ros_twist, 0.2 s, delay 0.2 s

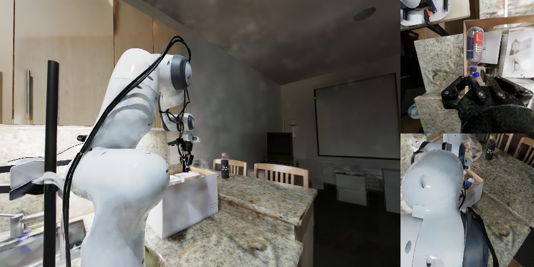R 452 335 309, -18 -11 -98, 12 98 -14, 29. Camera -84 -341 502, 70 71 3, 71 -70 -4

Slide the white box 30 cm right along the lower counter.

twist: {linear: {x: 0.020, y: -0.056, z: -0.054}, angular: {x: 0.13, y: -0.17, z: 0.03}}
gripper: {position: 0.029}
